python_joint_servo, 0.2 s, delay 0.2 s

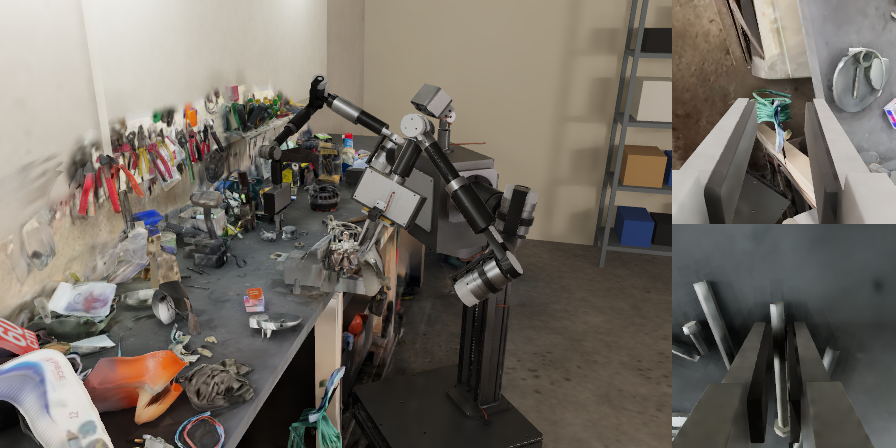R joints 34 46 -47 -97 113 67 77, 429 -458 12, -1 0 -100, -64 -77 0, 5. L joints -11 43 -40 -100 93 -117 87, 444 428 286, 43 -7 -90, 60 -72 34, 18. Camera 948 1616 805, -32 -88 -34, -94 34 0
right.servo_j([0.591, 0.804, -0.827, -1.684, 1.977, 1.169, 1.349])
right.gripper.move(0.005)
left.servo_j([-0.185, 0.744, -0.701, -1.752, 1.621, -2.044, 1.519])
left.gripper.move(0.018)

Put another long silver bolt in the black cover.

right.servo_j([0.611, 0.801, -0.823, -1.683, 1.988, 1.192, 1.344])
right.gripper.move(0.000)
left.servo_j([-0.179, 0.744, -0.701, -1.756, 1.621, -2.039, 1.514])
left.gripper.move(0.017)
